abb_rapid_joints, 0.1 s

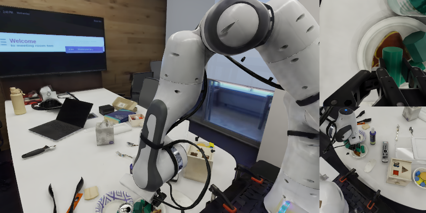R joints 45 43 -5 -134 37 175 80, 384 249 63, 0 1 -100, 97 23 0, 29. Camera -31 578 669, 71 -62 -33, -65 -76 3
MoveAbsJ [44.9,42.9,-5.0,-134.0,37.2,175.0,79.8], vmax, fine, tool0;
g_MoveTo 28.7;

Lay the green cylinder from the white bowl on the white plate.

MoveAbsJ [43.7,41.7,-3.7,-134.7,38.2,174.9,79.4], vmax, fine, tool0;
g_MoveTo 0.0;
